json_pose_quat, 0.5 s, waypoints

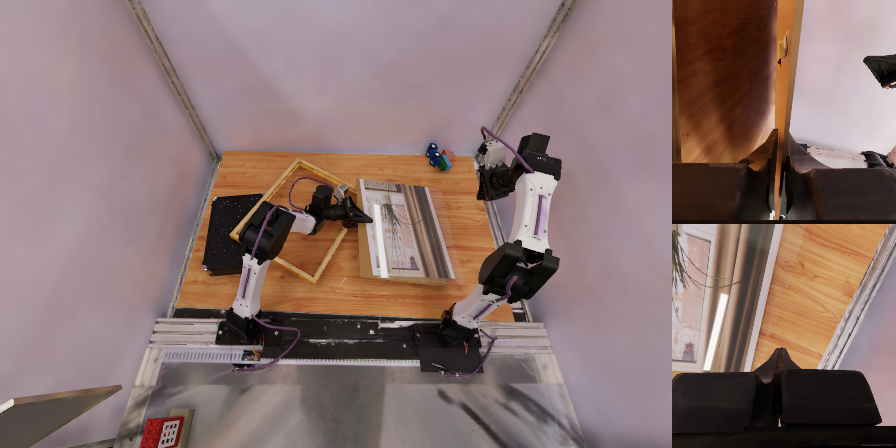R 364 -400 239, 53 20 -83, 33 -94 -1, 0. L 371 -78 81, 17 -96 -24, 8 -23 97, 6. Camera -167 14 959, 51 2 -86, 1 -100 -2
{"right": {"position": [0.364, -0.400, 0.239], "rotation": [0.054, -0.942, -0.161, -0.289], "gripper": 0.000}, "left": {"position": [0.371, -0.078, 0.081], "rotation": [0.616, 0.783, 0.084, 0.040], "gripper": 0.006}}

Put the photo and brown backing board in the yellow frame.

{"left": {"position": [0.395, -0.152, 0.084], "rotation": [0.648, 0.750, 0.097, 0.093], "gripper": 0.000}}
